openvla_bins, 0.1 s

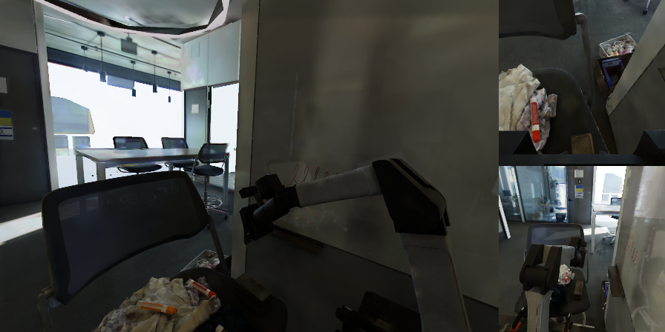R 6 248 673, -53 54 65, 74 -7 66, 36. Camera 537, 5 -99 -15

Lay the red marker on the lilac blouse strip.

done
